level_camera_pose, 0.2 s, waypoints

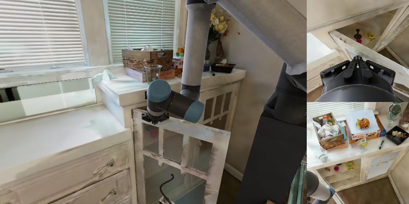R 7 377 670, -4 77 64, 100 0 6, 1. Camera 637, 0 38 93, 100 0 0
R502594418496577564600500506001

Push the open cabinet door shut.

R504594421494577564600500510000
